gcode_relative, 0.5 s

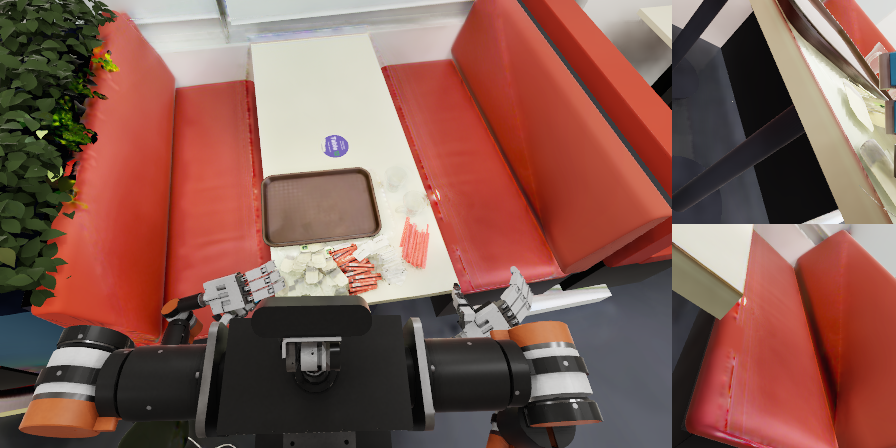R 284 -482 63, 78 -1 -63, -1 100 -3, 142, tips -102 -34 149, -164 -200 127, -135 -219 125, -105 -237 123. L 318 192 -12, 57 -38 -72, 43 -61 66, 83, tips -104 53 142, -126 157 144, -93 166 143, -61 175 139. Camera -94 -22 1142, 50 -3 -87, -3 -100 2

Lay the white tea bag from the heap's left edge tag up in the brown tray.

T2 G91 G1 X3.7 Y-0.1 Z3.3 A-1.7 B2.7 C-7.7 S63.8
T2 M100 (thumb) 0.7 5.4 -2.3
T2 M100 (index) 9.1 -14.2 -0.4
T2 M100 (middle) 10.0 -16.9 -2.4
T2 M100 (ring) 9.0 -16.7 -4.2
